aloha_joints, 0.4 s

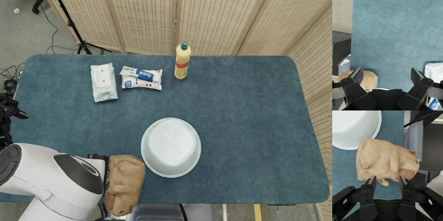R joints 59 4 3 -124 -5 117 105, 250 177 212, -3 -20 -98, -100 -7 5, 42. L joints 9 -29 13 -142 2 113 -128, 362 394 318, 0 -8 -100, 97 23 -2, 85. Camera 243 -10 852, 37 1 -93, 6 -100 1
[0.159, -0.503, 0.230, -2.483, 0.041, 1.965, -2.241, 1.00, 1.021, 0.069, 0.049, -2.166, -0.082, 2.036, 1.825, 0.50]

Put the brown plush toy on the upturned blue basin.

[0.159, -0.503, 0.230, -2.483, 0.041, 1.965, -2.241, 1.00, 1.039, 0.075, 0.072, -2.163, -0.079, 2.005, 1.853, 0.50]
